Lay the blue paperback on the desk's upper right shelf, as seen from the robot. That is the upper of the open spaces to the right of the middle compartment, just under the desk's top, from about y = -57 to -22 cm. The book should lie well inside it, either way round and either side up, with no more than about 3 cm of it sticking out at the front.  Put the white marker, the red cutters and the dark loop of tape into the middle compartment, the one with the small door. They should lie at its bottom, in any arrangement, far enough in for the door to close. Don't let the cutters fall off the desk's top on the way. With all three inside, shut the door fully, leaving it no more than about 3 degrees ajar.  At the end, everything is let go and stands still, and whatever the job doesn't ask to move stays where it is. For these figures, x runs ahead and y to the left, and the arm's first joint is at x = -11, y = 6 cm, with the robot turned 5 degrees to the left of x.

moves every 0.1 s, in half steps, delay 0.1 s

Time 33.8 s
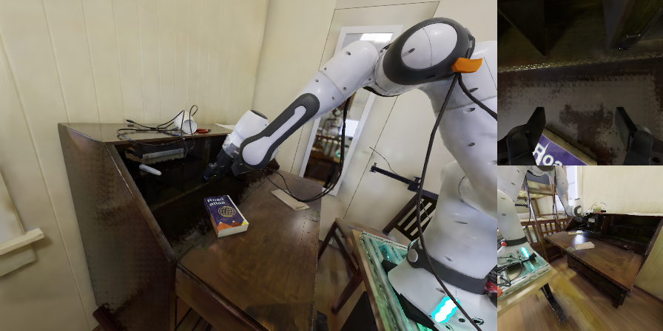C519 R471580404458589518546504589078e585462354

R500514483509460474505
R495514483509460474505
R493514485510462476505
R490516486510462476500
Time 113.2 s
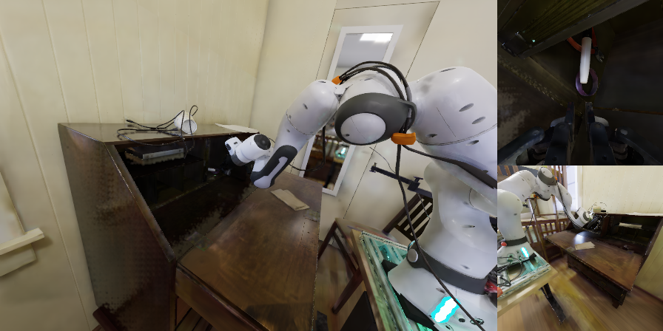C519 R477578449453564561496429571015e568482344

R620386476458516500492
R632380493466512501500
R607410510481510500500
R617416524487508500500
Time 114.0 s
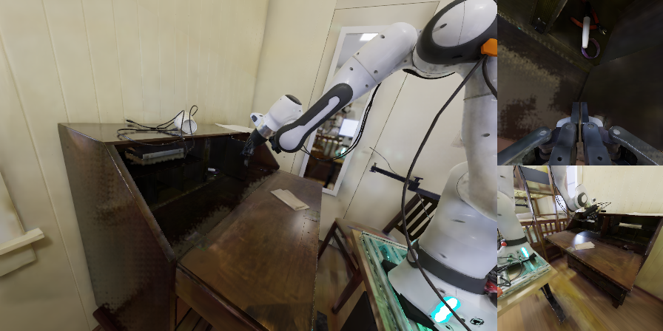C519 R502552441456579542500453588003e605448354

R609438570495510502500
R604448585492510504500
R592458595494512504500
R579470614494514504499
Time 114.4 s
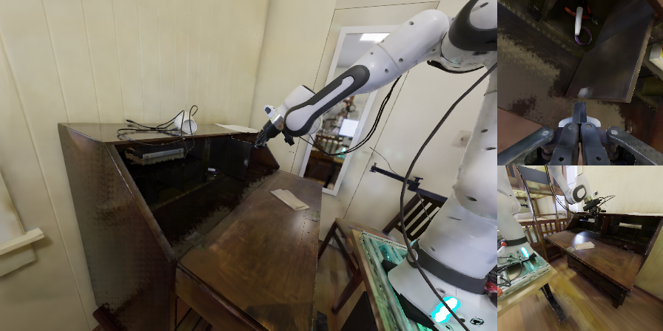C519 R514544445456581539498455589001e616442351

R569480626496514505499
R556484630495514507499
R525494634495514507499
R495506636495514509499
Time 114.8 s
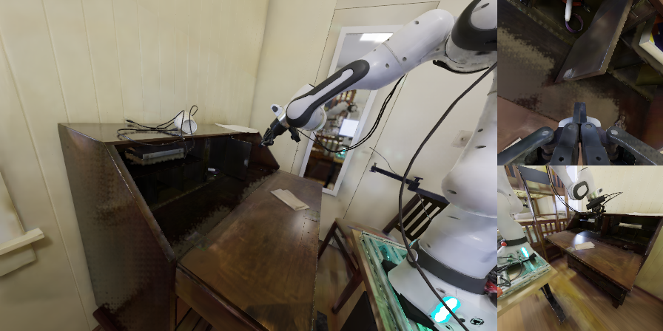C519 R522542454457582538498457590001e618443354

R462520627495514509499
R445532623497512508499
R456532609498514506499
R461528582498518506499
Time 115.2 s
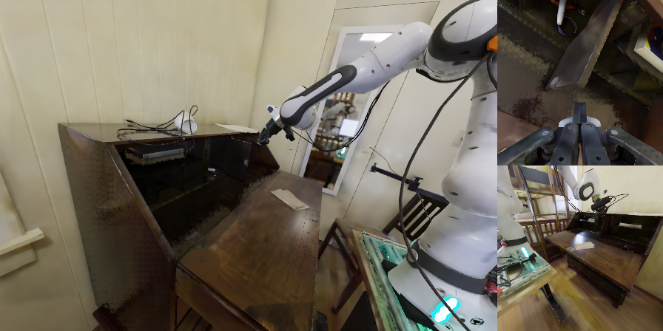C519 R515544460456582536496458591001e616446360

R469520559498520506499
R474510533500520506499
R477502517500520506499
R477500507502520507499
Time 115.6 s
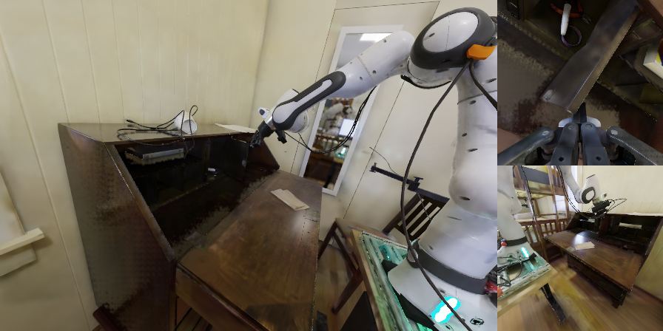C519 R507548458455583534495459591001e611450363

R477500498502520507499
R493498514504520508499
R491498514502520507499
R485498514504522506499
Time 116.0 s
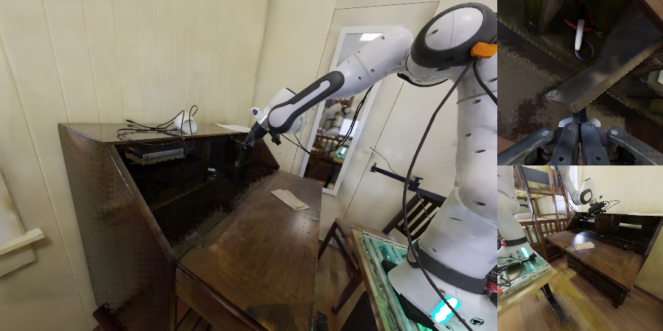C519 R499550449455583534495460592001e607450361

R492494523504522506499
R476496521504520508499
R463496521502520507499
R473496535502520507499
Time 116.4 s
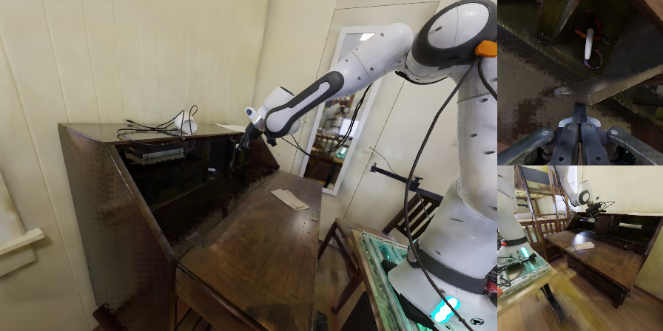C519 R493551441456583534496460591001e604450358

R455498544502520507499
R442504552502518505499
R451506561502518505499
R442510569502518505499
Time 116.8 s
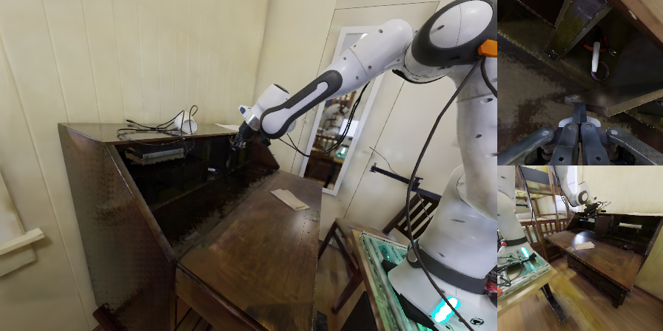C519 R485550436455582534496460591001e600451356

R442512575502520505499
R445512580503520503499
R448510583503518503499
R456508584503518503499
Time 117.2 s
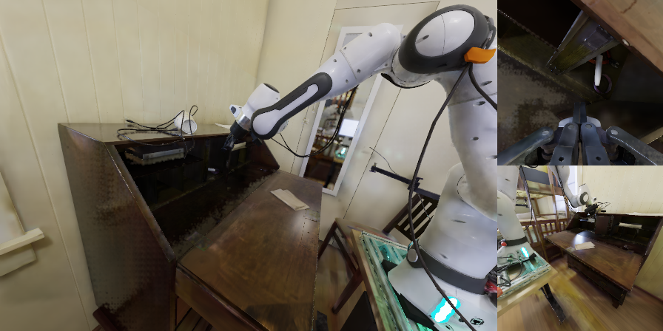C519 R476551434455582534496460592001e595455356

R465506587503518503499
R481506586503518503499
R485506586505518504499
R488506583503520503499
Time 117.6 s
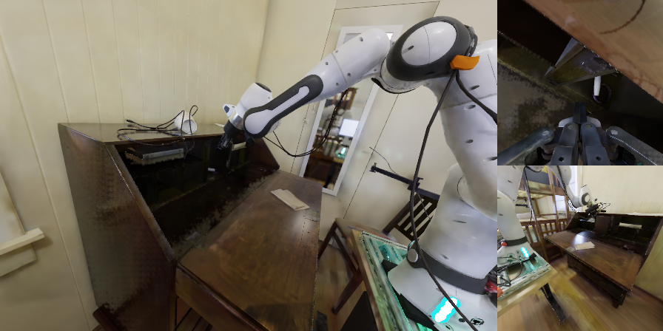C519 R469552435455582534496460592001e591459358

R489504581503520503499
R494504578503518503499
R493504580505518504499
R495504581503518503499
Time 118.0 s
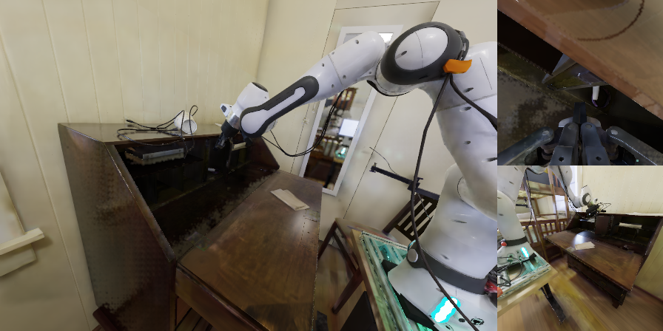C519 R466552436455582534497460592001e589461359

R497506582503518503499
R500506578503518503499
R505506576503518503499
R509506573503518503499
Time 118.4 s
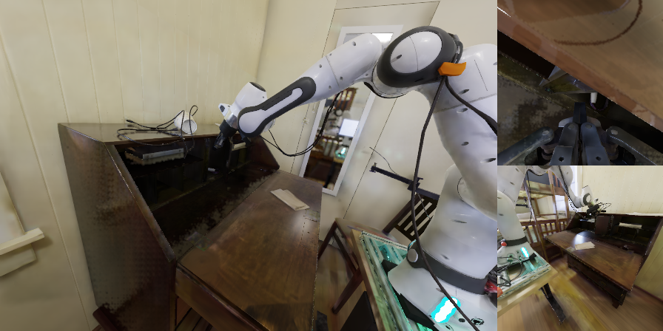C519 R465552437455582534497460592001e588462359

R510504574503518503499
R511504572503518503499
R507502564503516503499
R501498547502512505499
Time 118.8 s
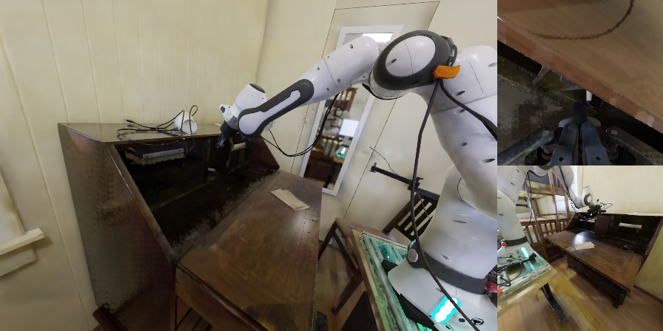C519 R466553442456582537500459591001e587464360

R494494523501506504499
R494492506
R496492499
R499494496
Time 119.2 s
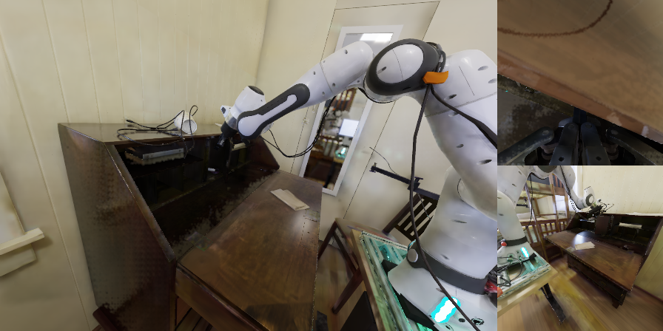C519 R466553447456581539505458591001e586466362

R502498494
R503500492
R504500495
R506500496
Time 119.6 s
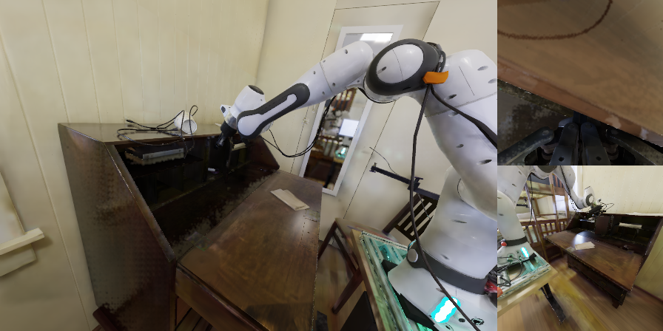C519 R465552447456581539504459591001e586466362

R507500498
R507500498
R507500498
R506500496
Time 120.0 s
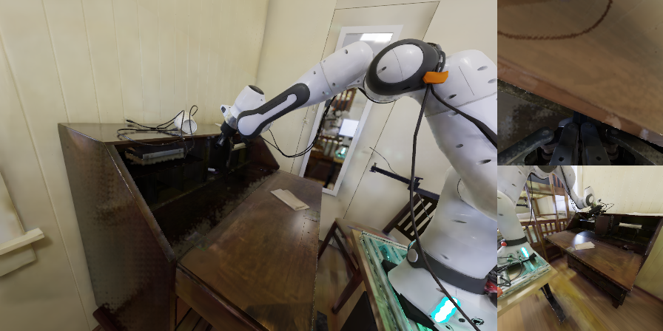C519 R465552447456581539505459591001e586466362

R504500495
R503498497
R503496497
R503496499
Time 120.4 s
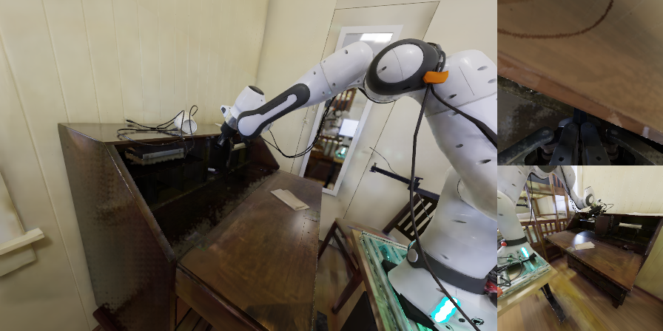C519 R466553447456581539505459591001e586466362

R503496499
hold
hold
hold
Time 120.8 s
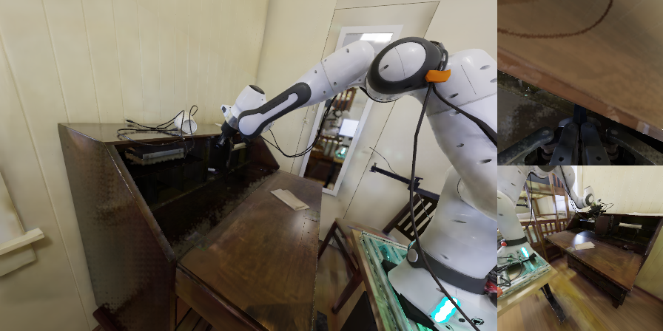C519 R466552446456581539505459591001e587465362

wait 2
R523496489
R549490475
R551490475
R559476459501502498540
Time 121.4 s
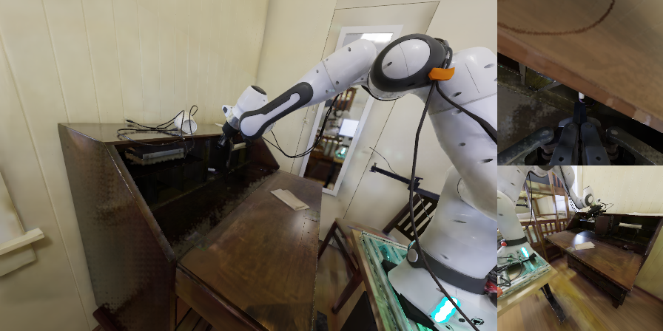C519 R468552445455581538504459591001e588463361

R561462447501502498540
R560456436500504500537
R549464445498504499528
R544466447497506501540
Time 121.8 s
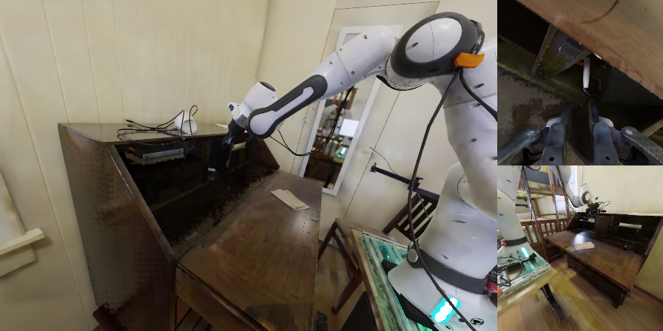C519 R476547437456581538502458591032e594455356

R539472456497506501540
R534474463499506502540
R528476467499506502539
R522480474499508502530
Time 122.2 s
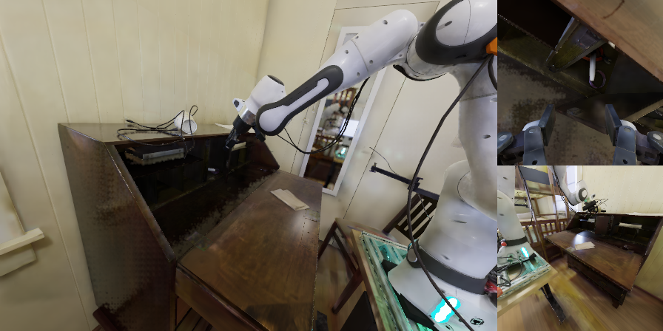C519 R481544431456581538501458591067e599450351

R516482478499508502521
R512484483499508502512
R510484484497506501500
R509484486497506503500
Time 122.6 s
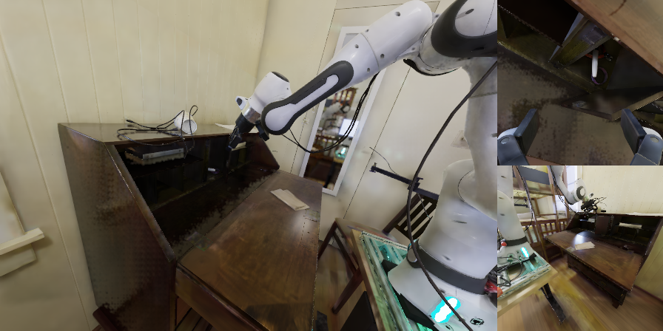C519 R483542428456581539501458591088e602447349

R508484488497506503500
R506486489497506501500
R503490492497506501500
R499492496497506501500
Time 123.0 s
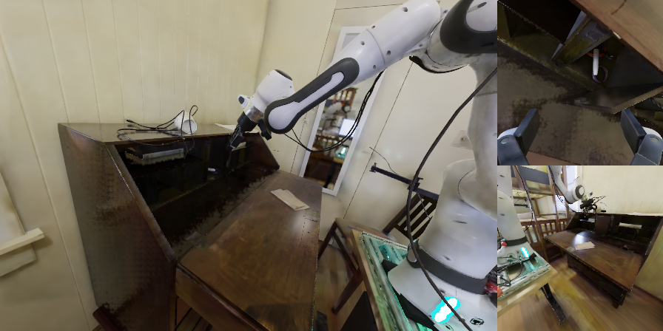C519 R484540427456581538501458591088e604446347

R498494499497506501500
R496496501497506501500
R496496501499506502500
R496496501499506502500
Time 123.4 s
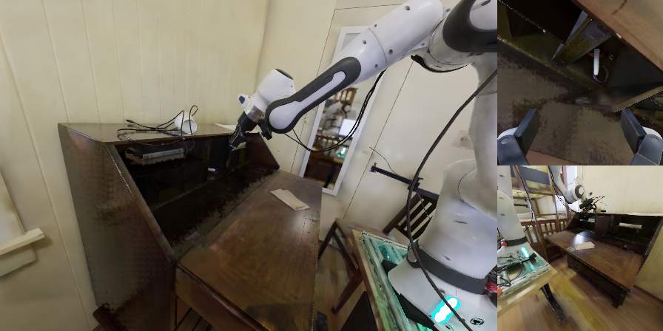C519 R485540426456581538502458591088e604446347

R497496503
R497496503
R499496504
R499498504
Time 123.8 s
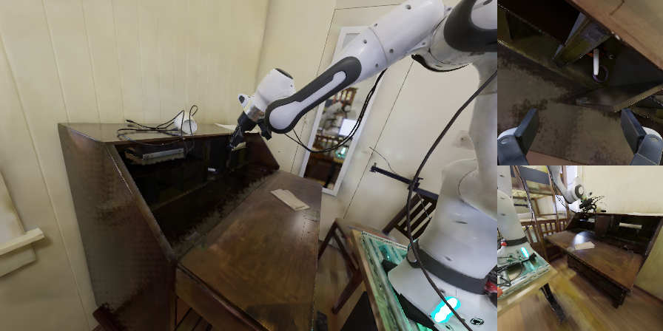C519 R485540426456581539504459591088e604446346

R499500504
hold
hold
hold
R523502506498500499471
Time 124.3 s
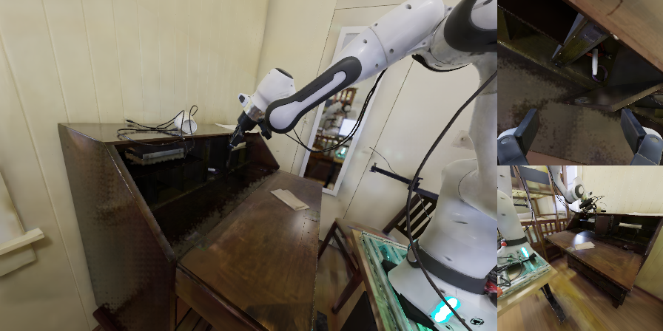C519 R485539426456581539504458591088e604445346

R549504511498500499471
R570506518500500500460
R588508520500498500460
R586510528499496502460
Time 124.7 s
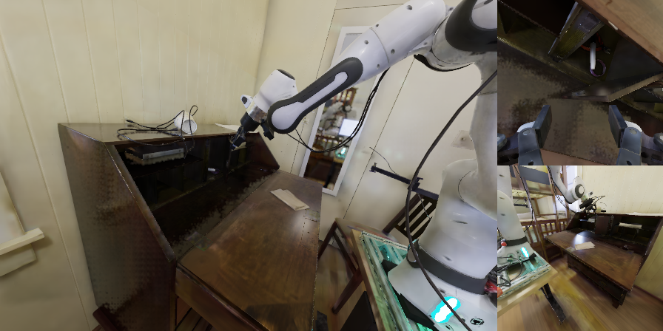C519 R489540429458581540506458591061e606445347

R579516536499496502460
R559522544501494503460
R542528551501494504463
R513532555501494504473
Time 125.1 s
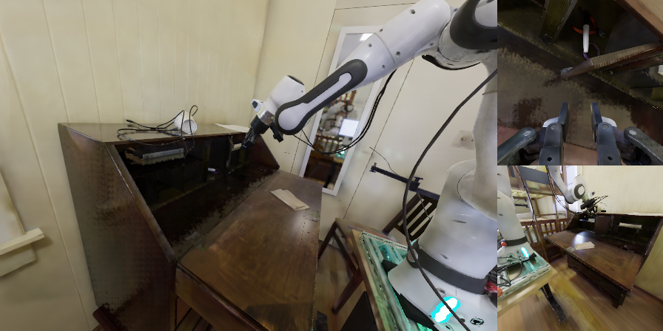C519 R500542436459582540506459591023e609444348

R491538562501494504482
R469542570502494505492
R455544575502494505500
R442538562502496505500
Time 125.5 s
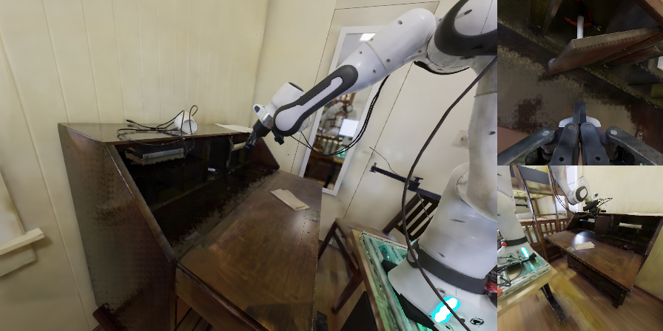C519 R502547443459582539505459591000e607446352

R433532547502496505500
R423524526502496505500
R420518510502496505500
R419514501
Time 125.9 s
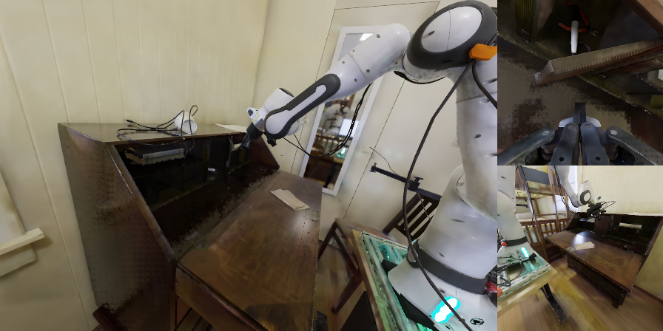C519 R494551448458582539505459591000e601451357

R422514498
R426512500
R427510502
R428510507
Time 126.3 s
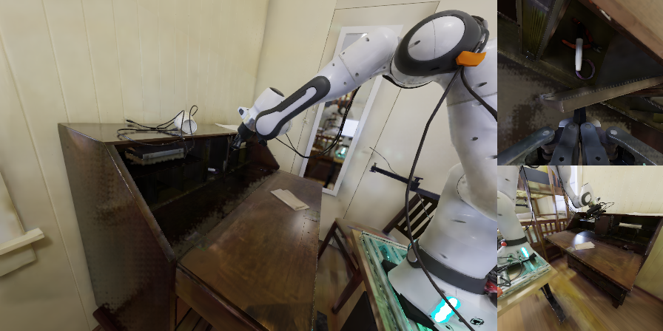C519 R484551446456581539504459591000e596455358

R433510510
R449512514
R456512516
R462512517
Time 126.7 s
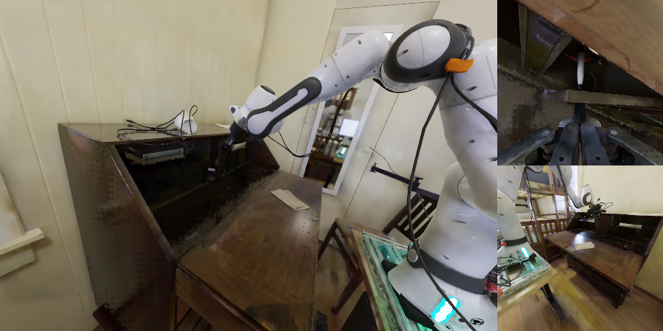C519 R474551445456581539504459591000e591459358

R466512518
R474510514
R476512515
R476512513
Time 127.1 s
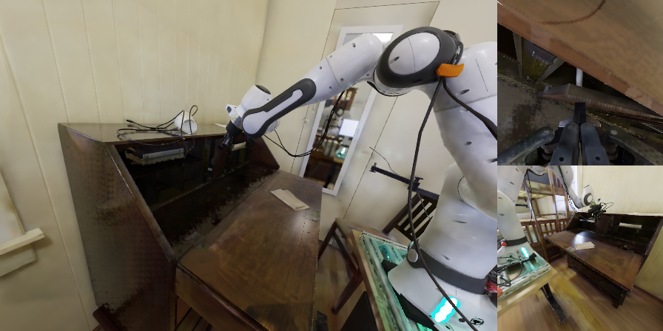C519 R471551446456581539504458591000e588462359

R478512514
R478512514
R481512512
R483512513
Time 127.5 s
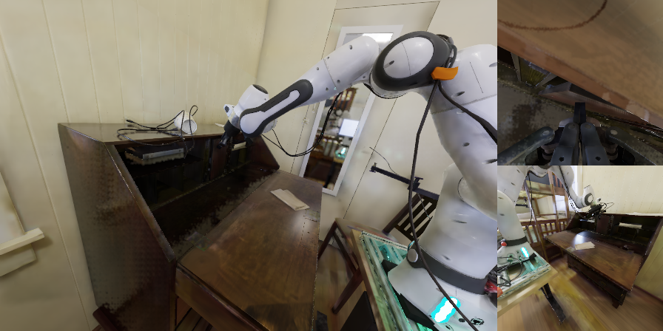C519 R469551447456581539504458591000e587463360

R487512512
R490512509
R493512508
R495512507
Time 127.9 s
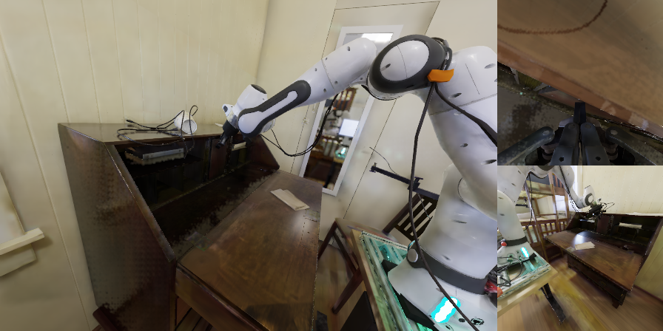C519 R467551448456581539504458591000e586464360

R495512507
R497512508
R497510508
R498508506
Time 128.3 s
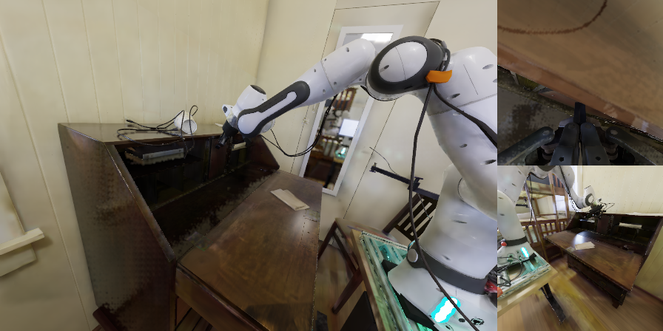C519 R467552448456581539504458591000e586465360

R497502503
hold
hold
hold
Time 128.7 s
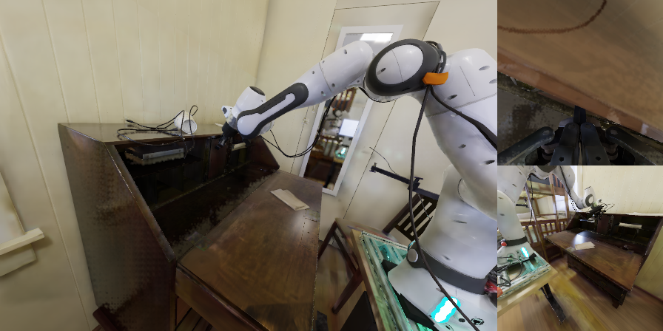C519 R467553449456581539504458591000e585466361

hold
R497498501
R495498502
R495498502
R495498502
R495498502
R495498502
R495498502
R495498502
R495498502
R493498502
R493498502
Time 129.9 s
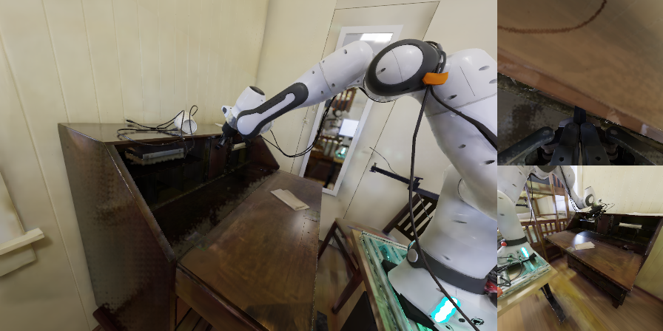C519 R467553449457581539504458591000e585466361

R493498502
R493498502
R493498502
R493498502
R516498491
R536498481
R557488463499500502517
R577478444500500500517
R592460418498500499540
R601442399499500497540
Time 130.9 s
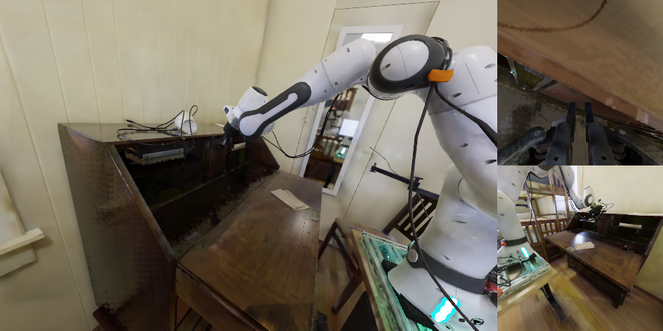C519 R469552447455580540505458591017e587463359

R606432384499500497540
R593450403498500495540
R596454402498500495540
R580476428498500495540
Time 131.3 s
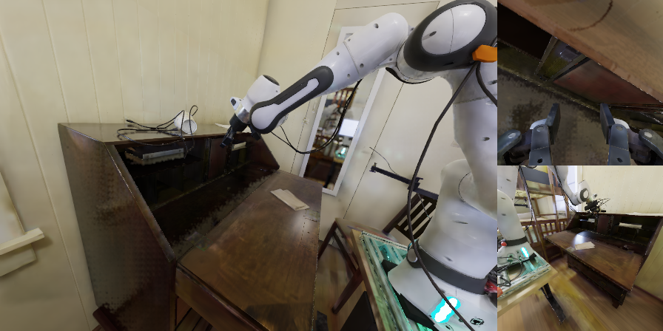C519 R476542436455580540505458591052e595453352

R567492447498500495532
R555504464498500495523
R545510473499500496514
R540510478499500496505
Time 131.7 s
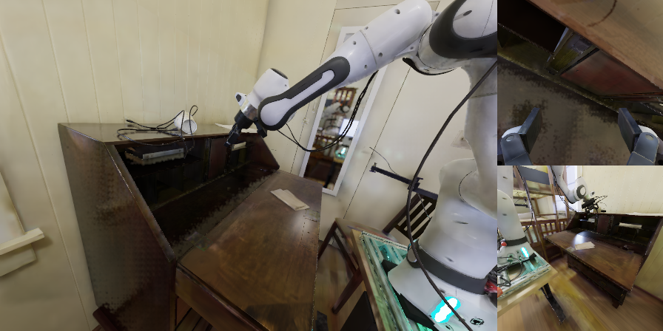C519 R481539431455580539505458591086e600448348

R535508478
R531506479
R525506483
R517508489
